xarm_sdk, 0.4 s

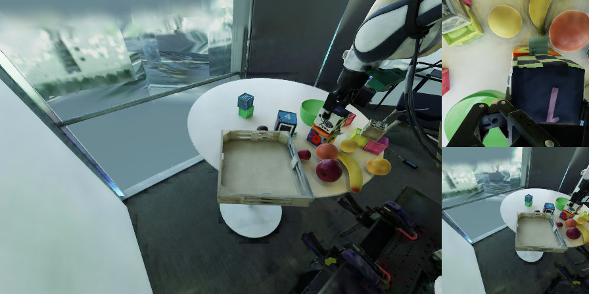R 514 -200 138, -1 0 -100, 7 100 0, 71. Camera 315 438 493, 58 -39 -72, -55 -83 0
arm.set_servo_cartesian([513.9, -199.7, 138.0, 180.0, -0.6, 176.2])
arm.set_gripper_position(689)

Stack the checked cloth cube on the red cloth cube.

arm.set_servo_cartesian([516.6, -201.0, 133.5, 179.8, 0.0, 176.4])
arm.set_gripper_position(850)
